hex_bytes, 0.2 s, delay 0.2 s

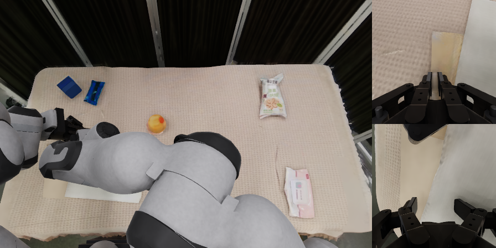R -419 844 144, -60 77 -21, 73 63 26, 59. L -406 850 297, 58 80 17, 27 1 -96, 9. Camera 873, 0 93 37, 100 0 0

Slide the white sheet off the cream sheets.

7289167128008008004B4800800800800800800FFB
